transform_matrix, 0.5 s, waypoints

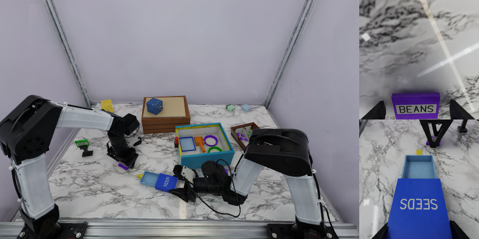R 176 13 18, 23 90 -38, 97 -25 0, 60. L 281 231 15, 1 -1 -100, -50 -87 0, 73. Camera -180 1 658, 76 -1 -64, 0 -100 1
right matrix: 0.099 0.968 0.231 0.176 0.368 -0.251 0.895 0.013 0.925 -0.004 -0.381 0.018; gripper: 0.060
left matrix: 0.867 -0.498 0.008 0.281 -0.498 -0.867 -0.010 0.231 0.012 0.005 -1.000 0.015; gripper: 0.073

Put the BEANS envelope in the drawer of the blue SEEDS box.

right matrix: 0.099 0.968 0.230 0.176 0.367 -0.251 0.896 0.013 0.925 -0.004 -0.380 0.018; gripper: 0.048
left matrix: 0.868 -0.497 0.004 0.279 -0.497 -0.868 -0.007 0.235 0.007 0.004 -1.000 0.011; gripper: 0.044
